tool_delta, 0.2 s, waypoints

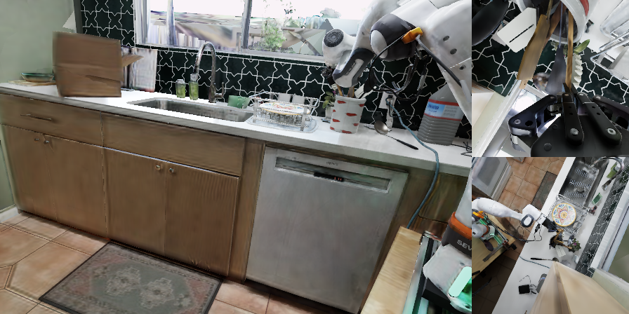R 490 10 1314, 42 37 83, -84 49 21, 5. Camera 286, 3 35 94, 100 -10 0

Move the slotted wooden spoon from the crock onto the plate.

R489499495498499499495
